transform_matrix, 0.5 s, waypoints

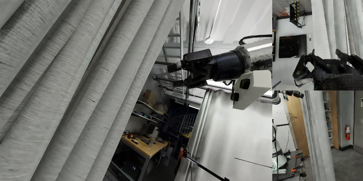R 368 182 642, 90 8 -43, -6 100 4, 88. Camera 233 463 495, 65 -73 19, -73 -54 42
matrix: -0.428 -0.063 0.902 0.368 0.014 0.997 0.076 0.182 -0.904 0.045 -0.426 0.642; gripper: 0.088

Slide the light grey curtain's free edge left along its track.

matrix: -0.496 -0.050 0.867 0.374 -0.024 0.999 0.043 0.175 -0.868 0.000 -0.497 0.611
